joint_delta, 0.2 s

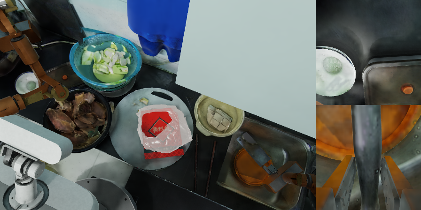R joints -1 2 -6 -84 90 35 -45, 395 -740 -108, 11 -5 -99, 86 -49 12, 17. L joints -16 99 -118 -103 60 148 0, 433 461 153, 1 0 -100, 70 -72 1, 84. Camera 157 -257 1074, 28 12 -95, 40 -92 0

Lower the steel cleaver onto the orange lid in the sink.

R470554455545495429512483
